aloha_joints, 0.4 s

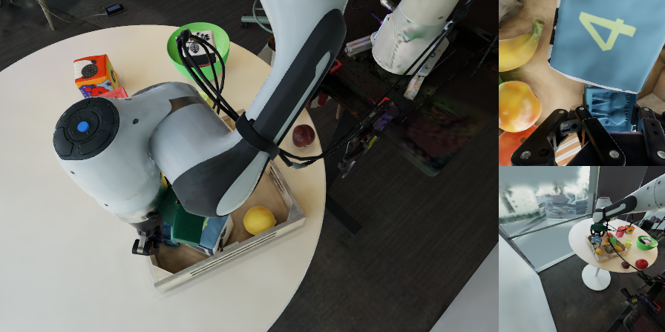R joints 4 53 -6 -73 7 126 47, 752 -7 37, 0 0 -100, 76 64 0, 49. Camera 747 234 648, -30 -34 -89, -75 66 0
[0.073, 0.920, -0.112, -1.278, 0.122, 2.191, 0.826, 0.55]

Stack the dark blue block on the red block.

[0.066, 0.822, -0.118, -1.349, 0.115, 2.163, 0.809, 0.10]
